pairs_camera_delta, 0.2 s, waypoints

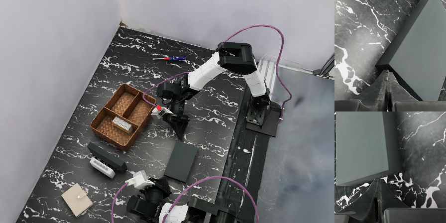R 51 103 1219, -15 98 -11, -65 -1 76, 0. L -14 264 1143, 6 -65 76, 71 -50 -49, 0. Camera 1166, 0 -46 -89

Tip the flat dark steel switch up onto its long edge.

R: position x=+2 y=+8 z=+11 rotation rx=+1.2 ry=+1.4 rz=-0.7 | L: position x=+8 y=+7 z=+7 rotation rx=-0.8 ry=+1.4 rz=-0.8
